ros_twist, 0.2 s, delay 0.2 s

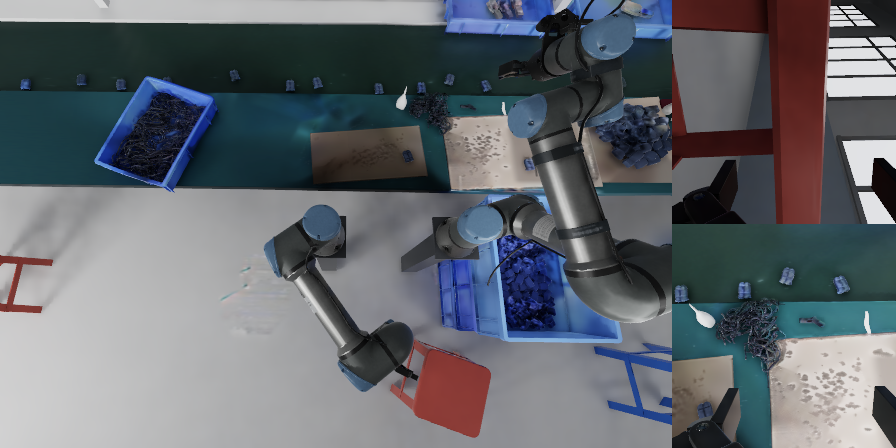R 375 -296 413, 46 1 -89, 1 -100 -1, 87. L -550 -155 -358, -42 -91 0, 0 0 100, 88. Camera -251 199 1157, 25 0 -97, 1 -100 0

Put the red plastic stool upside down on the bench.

right_twist: {linear: {x: 0.000, y: 0.000, z: 0.000}, angular: {x: 0.00, y: 0.00, z: 0.00}}
right_gripper: {position: 0.087}
left_twist: {linear: {x: -0.077, y: -0.180, z: 0.008}, angular: {x: 0.00, y: 0.00, z: 0.00}}
left_gripper: {position: 0.088}
